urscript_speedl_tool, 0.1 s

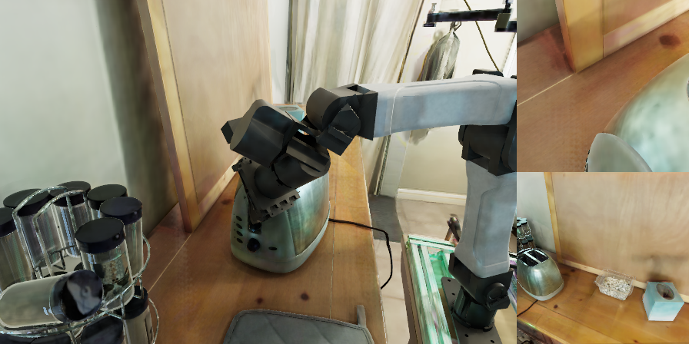R -9 304 451, -49 64 59, 76 -2 65, 0. Camera 422, -1 43 90, 100 1 0

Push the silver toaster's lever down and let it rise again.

speedl(in_tool([0.114, 0.006, -0.103, -0.04, -0.03, -0.05]), a=5)
rq_move(255)
